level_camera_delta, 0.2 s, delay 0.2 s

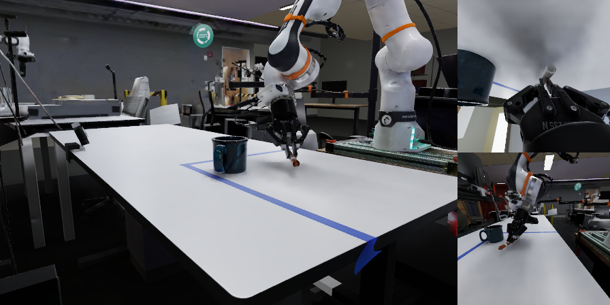R 176 168 868, 5 76 -65, 100 -3 5, 17. Camera 218, 0 19 98, 100 1 0

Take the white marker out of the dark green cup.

R497520504498500503483
